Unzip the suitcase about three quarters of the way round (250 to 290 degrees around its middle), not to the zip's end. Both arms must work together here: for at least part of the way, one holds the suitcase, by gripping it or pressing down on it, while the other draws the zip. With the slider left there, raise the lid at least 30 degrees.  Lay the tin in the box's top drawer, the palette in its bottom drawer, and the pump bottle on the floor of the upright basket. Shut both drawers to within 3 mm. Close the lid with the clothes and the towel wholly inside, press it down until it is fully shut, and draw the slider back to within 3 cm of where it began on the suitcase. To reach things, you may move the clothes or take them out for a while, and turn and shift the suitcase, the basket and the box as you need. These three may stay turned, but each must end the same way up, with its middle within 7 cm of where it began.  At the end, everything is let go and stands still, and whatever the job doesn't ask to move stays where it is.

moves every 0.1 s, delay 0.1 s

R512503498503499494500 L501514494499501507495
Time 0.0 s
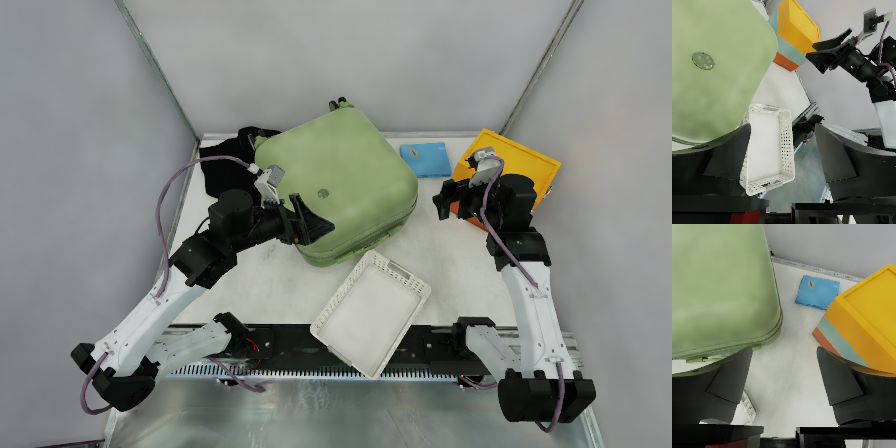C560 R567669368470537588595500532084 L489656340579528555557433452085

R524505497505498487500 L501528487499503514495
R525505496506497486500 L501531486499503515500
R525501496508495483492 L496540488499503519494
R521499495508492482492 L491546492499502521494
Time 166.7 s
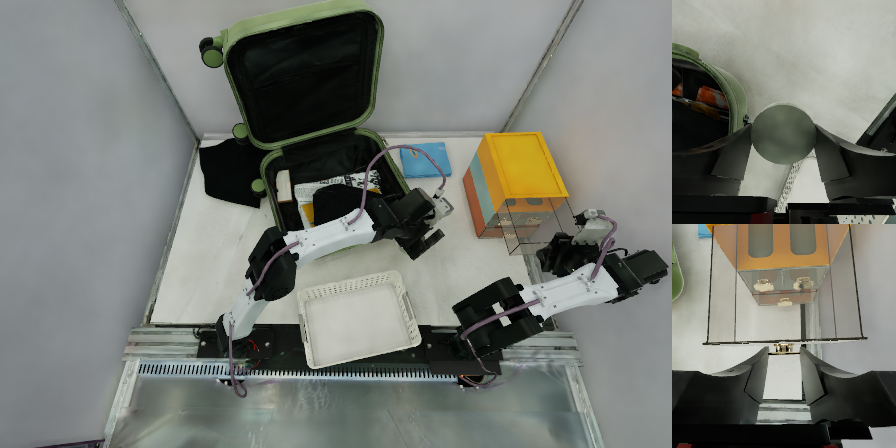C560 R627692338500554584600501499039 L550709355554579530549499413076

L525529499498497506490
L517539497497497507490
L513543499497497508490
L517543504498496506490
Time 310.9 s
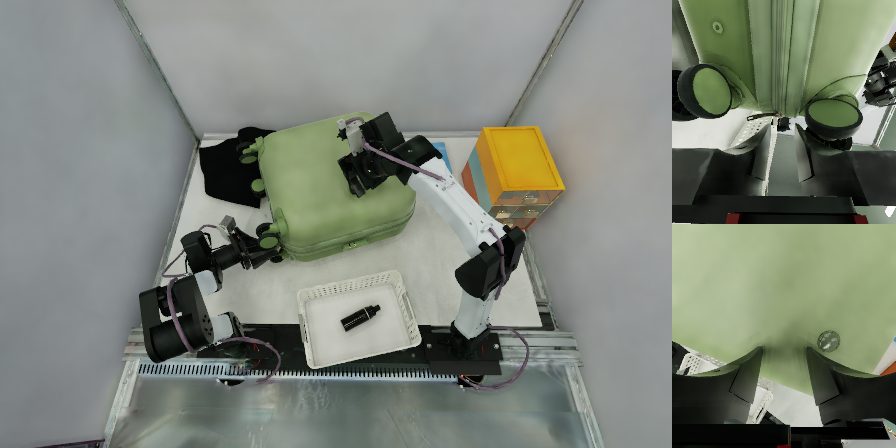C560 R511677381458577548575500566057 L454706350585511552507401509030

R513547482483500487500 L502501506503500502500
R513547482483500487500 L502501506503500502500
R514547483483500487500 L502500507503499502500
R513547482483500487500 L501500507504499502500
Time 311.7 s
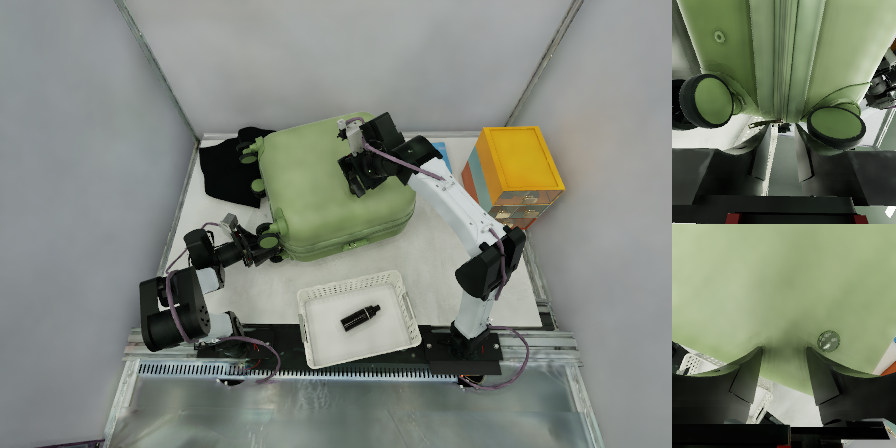C560 R511677381458577548575500566057 L455707352585511552507401509030

R513547482483500487500 L502501502503500502500
R514547482483500487500 L501500501504500502500
R514547483483500487500 L501501500503500502500
R513547482483500487500 L501501500503500502500
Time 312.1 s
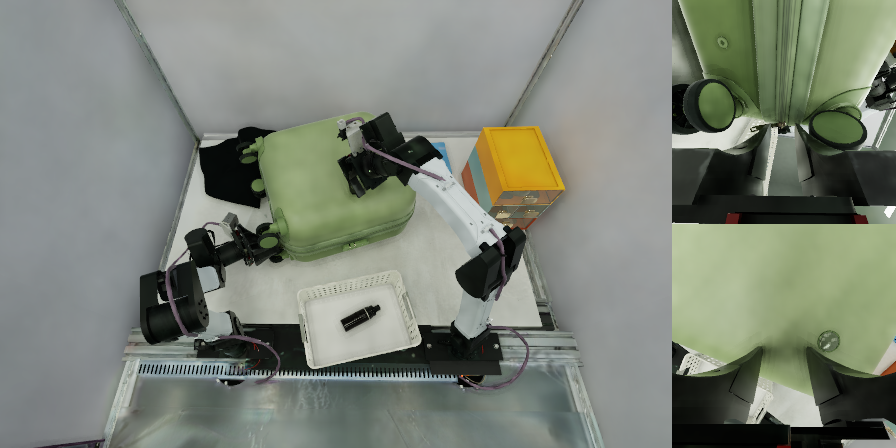C560 R511677381458577548575500566057 L455707353585511552507401509030

R513547482483500487500 L501501500503500502500
R513547482483500487500 L501501500503500502500
R513547482483500487500 L501500500503500502500
R514547483482500487500 L501500500503500501469
R514547483482500487500 L500500500502500501469
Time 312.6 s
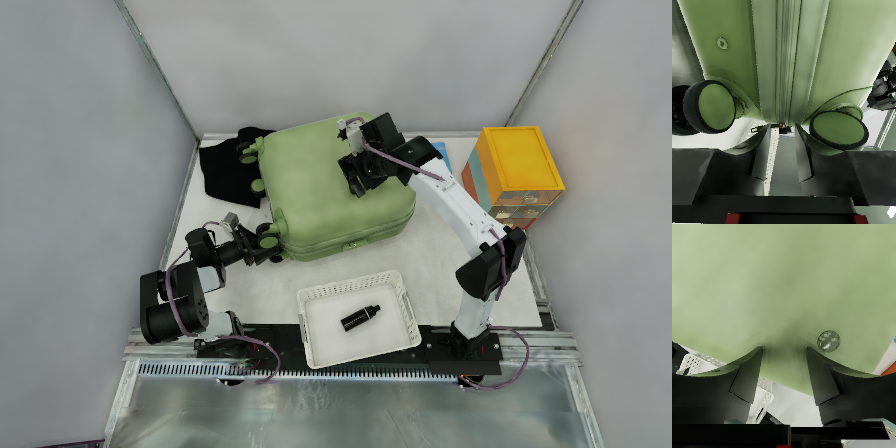C560 R511677381458577548575500566057 L455708353585511552508401508025

R513547482482500487500 L500500500502500501480
R513546482483500487500 L500497499501501499486
R513546482482500487500 L500497499501501499486
R513547482482500487500 L500497499501501499486
R513546482482500487500 L500497499
R513546482482500487500 L501497499
R513546483482500487500 L500497499
R513546483482500487500 L500497499
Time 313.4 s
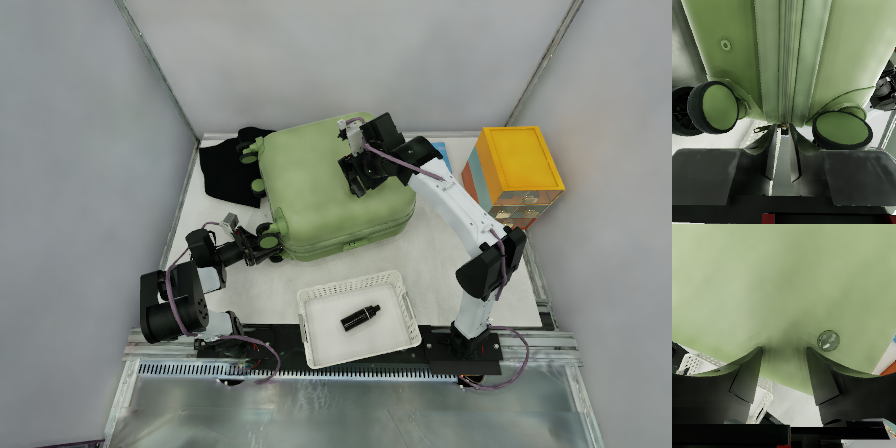C560 R512677381458577548575500566057 L455708353584511553509401507015

R513547482482500487500 L501497499
R513546482482500487500 L501497499
R513546482482500487500 L500497499
R513547482482500487500 L500497500
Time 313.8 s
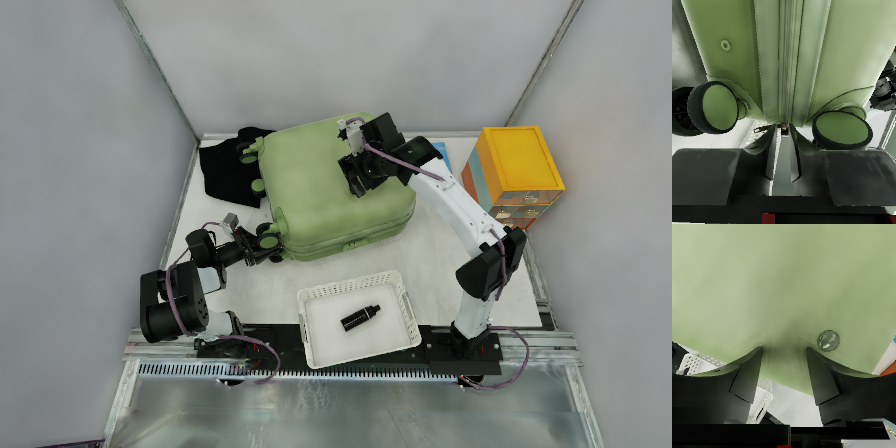C560 R512677381458577548575500566057 L455708353584511553509401507015

R513546482482500487500 L500497500
R513546482482500487500 L492499512501497501490
R513546483482500487500 L484501525501493503490
R513546482482500487500 L476502537501489505490
R513546482482500487500 L476502538501488505490
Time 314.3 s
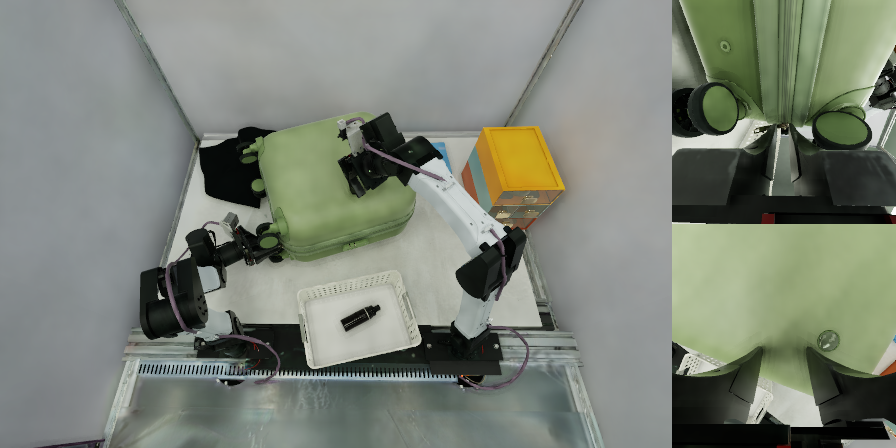C560 R512677381458577548575500566057 L454708354585510552508401506015

R513546482482500487500 L474502549500485506490
R513547482482500487500 L473501557500484506490
R513546482482500487500 L476501552500484506490
R512546482482500488500 L475501556500483507490
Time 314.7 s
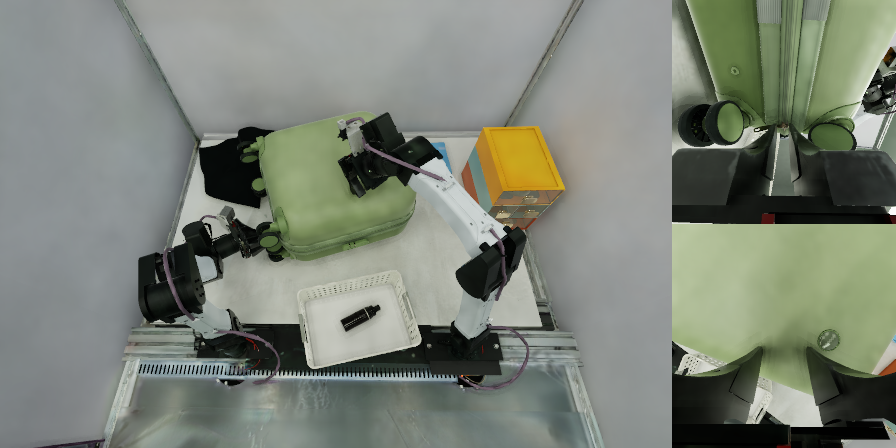C560 R512677381459577549576499566057 L451708361584510553507400507015

R511545483483500488500 L475501558500482506490
R511545483483500488500 L477501552500483506490
R511545483483500488500 L475501556500484505490
R511545483483499488500 L474501559500484505490
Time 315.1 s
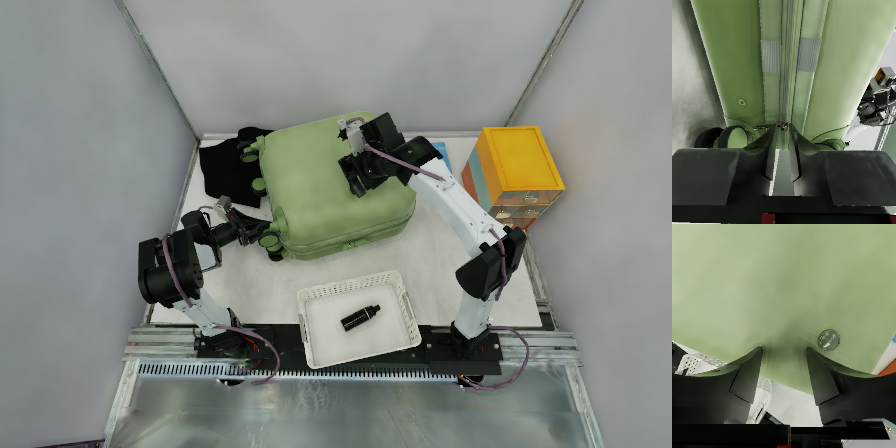C560 R512677381459577549576499566057 L448708370582511557508401507015

R511545483483499489500 L476501554500485505490
R511545483483499488500 L474501557500485505490
R511545482483499488500 L473501559500485505490
R512545482483500488500 L475501554500485505490
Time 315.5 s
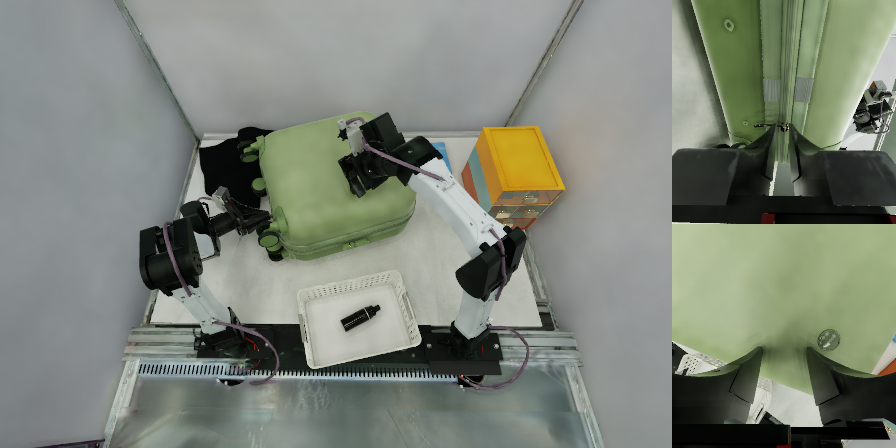C560 R512677381459577549576499566057 L444708381581510557507401507015

R511545482483500488500 L473501557500485505490
R511545482483500488500 L472501559500485504490
R511545482482499488500 L474501554500485504490
R512545483482500488500 L472501557499484504490
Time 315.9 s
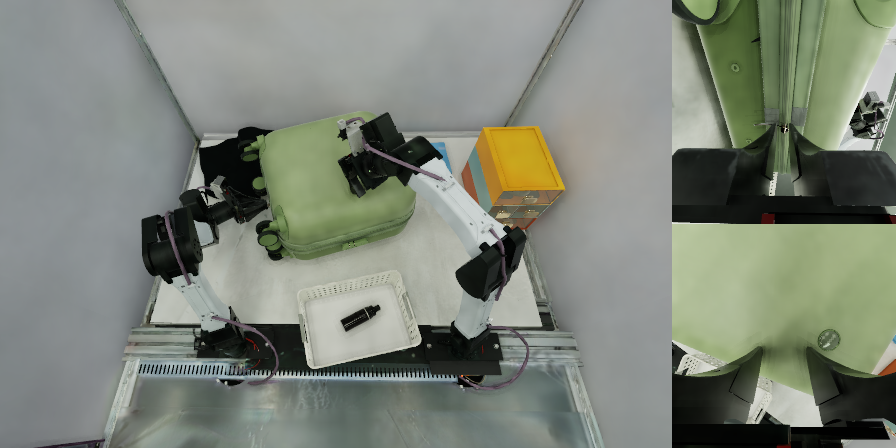C560 R512677381459577549575499566057 L442708390582509557507400505015

R512545482482500488500 L471502558499484504490
R512545482483500488500 L472502553498484504490
R512545482483500488500 L471502558498484504490
R512545482482500488500 L469502559497483504490
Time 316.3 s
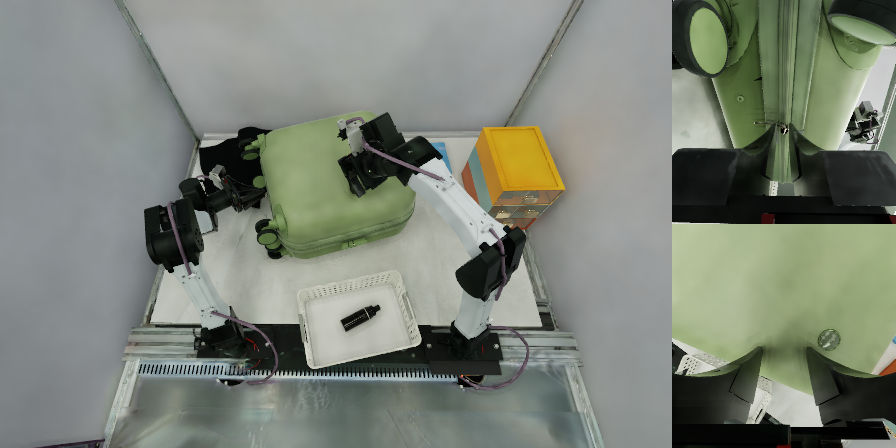C560 R512677381459577549575499566057 L439708399582508557507400504015

R512545482482500488500 L471502553497483504490
R512545482482499488500 L470503556497483503490
R512545482482500488500 L469503559497482503490
R512545482482500488500 L470503554497482503490
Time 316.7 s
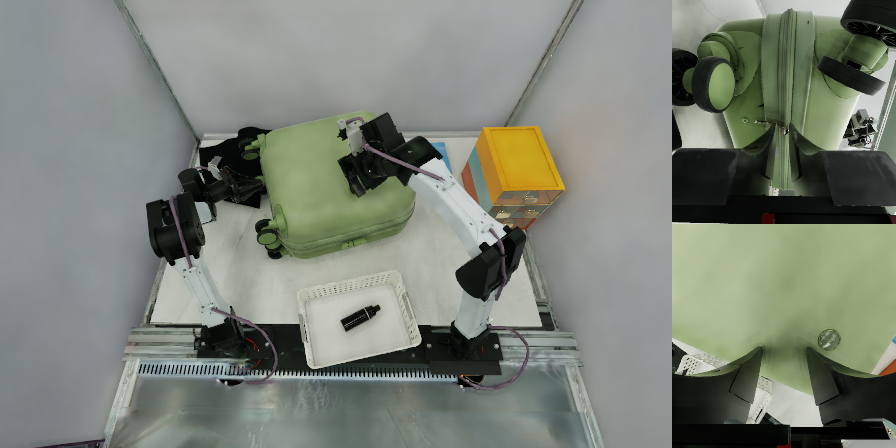C560 R512677381459577549575499566057 L436708410582507557507400502015

R512545482482500488500 L473504557496486501490
R512545482482500488500 L477504559494490500490
R512545482482500488500 L479504555494490500490
R512545482482500488500 L490505554493494499490
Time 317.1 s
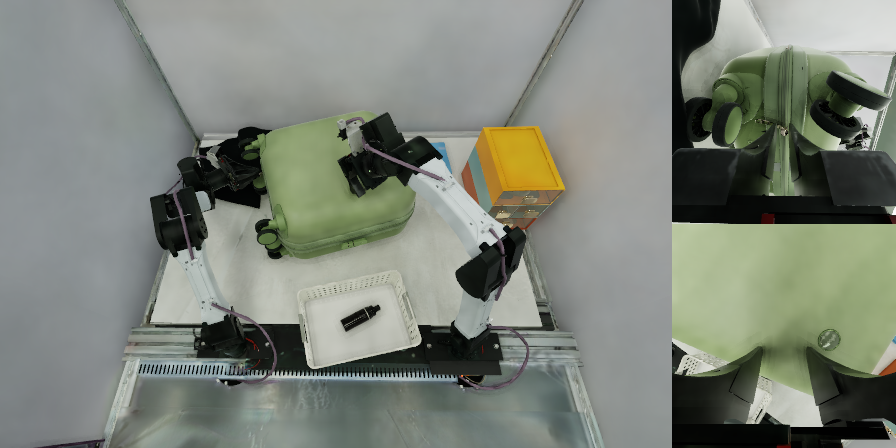C560 R512677381459577549575499566057 L433708421583505555506400501015

R512545482482500488500 L501506551491497497490
R512545482482500488500 L503506548491498497490
R512545482482500488500 L511506544490499496490
R512545482482500488500 L518507538489500496490
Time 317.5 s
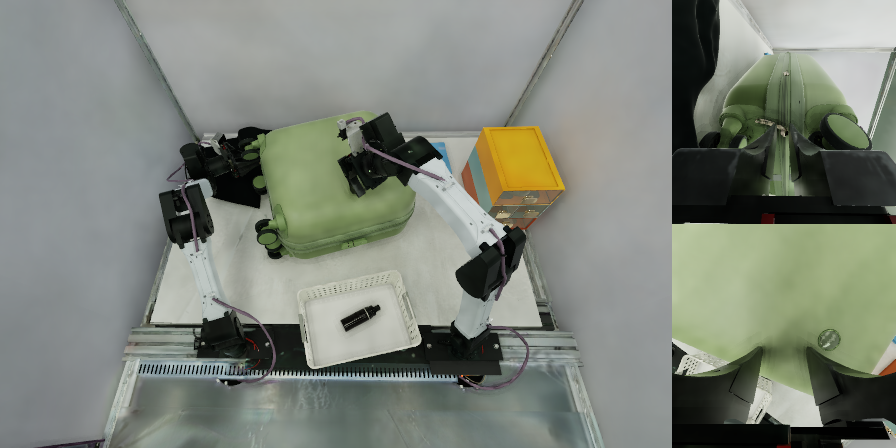C560 R512677381459577549575499566057 L432708432587503549504400499015

R512545482482500488500 L522507536488501496490
R512545482482500488500 L520507530488499496490
R512545482482500488500 L523507524487498497490
R512545482482500488500 L524507520487497497490
